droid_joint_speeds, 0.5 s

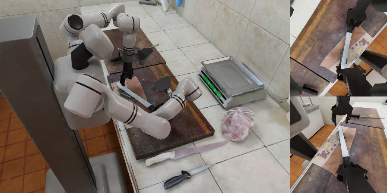R joints 50 109 -90 -63 -111 -98 98, 303 -16 66, -23 53 -81, 92 39 0, 32. L joints -67 -79 119 115 87 110 -221, 205 162 148, -8 10 -99, -77 -64 0, 62. Camera 14 -704 867, 23 69 -69, 95 -32 0

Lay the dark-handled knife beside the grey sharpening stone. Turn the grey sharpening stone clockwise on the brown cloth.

[-0.01, 0.01, -0.01, 0.03, -0.01, 0.03, -0.04, 0.22, 0.00, 0.00, 0.00, 0.00, 0.00, 0.00, 0.00, 0.00]
